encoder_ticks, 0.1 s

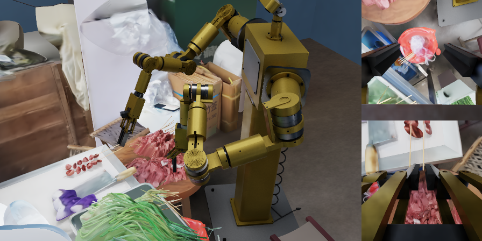R joints -39 100 82 -60 5 83 10, 596 12 207, 39 32 -86, 37 -91 -18, 11. L joints 15 69 -25 -110 -83 114 2, 335 255 220, 0 0 -100, -98 21 0, 77. Camera 497 1558 1369, -9 -82 -56, -99 11 0
1606,3189,2978,1364,2100,2993,2157,11,2221,2835,1766,797,1107,3343,2066,77

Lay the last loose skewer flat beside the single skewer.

1612,3175,2958,1333,2116,3021,2168,12,2221,2835,1766,797,1107,3343,2066,78
